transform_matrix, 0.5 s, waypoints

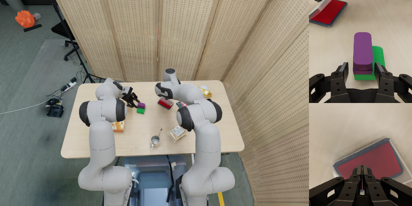R 671 -79 60, -2 1 -100, -87 -50 1, 1. L 599 166 62, -16 -69 -70, -97 22 0, 42. Camera -91 18 1186, 53 0 -85, 2 -100 1
right matrix: 0.501 -0.865 -0.019 0.671 -0.865 -0.501 0.005 -0.079 -0.014 0.014 -1.000 0.060; gripper: 0.001
left matrix: -0.154 -0.975 -0.160 0.599 -0.687 0.223 -0.691 0.166 0.710 0.004 -0.705 0.062; gripper: 0.042

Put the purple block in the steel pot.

right matrix: 0.479 -0.878 -0.006 0.645 -0.878 -0.479 -0.002 -0.073 -0.001 0.006 -1.000 0.022; gripper: 0.000
left matrix: -0.154 -0.975 -0.159 0.596 -0.687 0.222 -0.692 0.166 0.710 0.003 -0.704 0.079; gripper: 0.000
